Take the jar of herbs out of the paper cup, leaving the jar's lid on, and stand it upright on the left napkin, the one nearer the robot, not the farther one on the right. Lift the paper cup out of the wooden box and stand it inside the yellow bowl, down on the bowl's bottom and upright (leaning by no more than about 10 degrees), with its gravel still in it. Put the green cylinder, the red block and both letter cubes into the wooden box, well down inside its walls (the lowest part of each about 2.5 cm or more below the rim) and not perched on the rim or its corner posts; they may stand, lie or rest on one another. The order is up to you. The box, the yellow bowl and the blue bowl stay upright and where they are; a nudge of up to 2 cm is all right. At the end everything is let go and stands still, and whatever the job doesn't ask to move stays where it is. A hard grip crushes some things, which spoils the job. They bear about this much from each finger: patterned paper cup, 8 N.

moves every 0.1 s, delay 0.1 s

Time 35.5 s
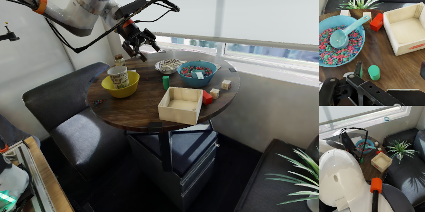C538 R487563405563570467444511418088e379470340

R551505502509497508500
R551506503508497507500
R553506503508497507500
R554506503508497507500
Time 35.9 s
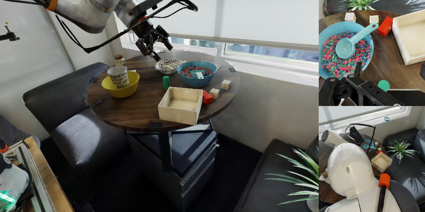C538 R500563403558576473445513418088e384472340

R553506503509497506500
R555508503509497506500
R555510502509497506500
R554511503509497506500
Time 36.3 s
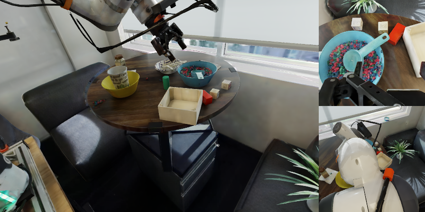C538 R514564401554581479445516418088e391475342

R554516504509496506462
R554520505509496506462
R553522505509496506464
R552526505510496506475
